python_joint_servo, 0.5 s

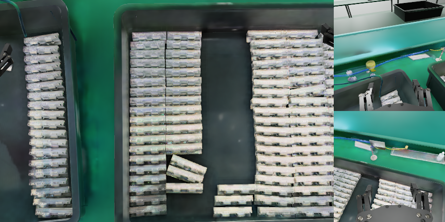R joints -11 61 22 -123 77 57 -8, 468 -312 352, 79 27 -55, 30 -95 -4, 72. L joints 14 28 -29 -125 -30 46 -25, 464 339 325, 92 -25 -29, -26 -97 1, 72. Camera 177 20 1046, 20 -1 -98, -4 -100 0
right.servo_j([-0.191, 1.058, 0.388, -2.145, 1.348, 0.997, -0.139])
right.gripper.move(0.072)
left.servo_j([0.243, 0.491, -0.506, -2.185, -0.524, 0.806, -0.434])
left.gripper.move(0.072)

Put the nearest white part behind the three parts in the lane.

right.servo_j([-0.131, 1.101, 0.220, -2.215, 1.568, 0.960, -0.442])
right.gripper.move(0.027)
